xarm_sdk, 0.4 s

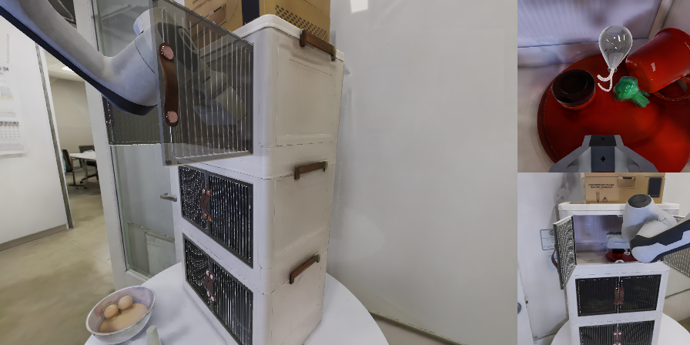R 566 -32 622, 55 -34 -77, -52 -85 0, 0. Camera 82 -322 629, 90 40 -20, 41 -91 1
arm.set_servo_cartesian([566.3, -32.0, 622.4, 179.7, -40.1, -31.3])
arm.set_gripper_position(0)

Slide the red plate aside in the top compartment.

arm.set_servo_cartesian([580.1, -40.1, 604.7, 179.9, -40.1, -31.3])
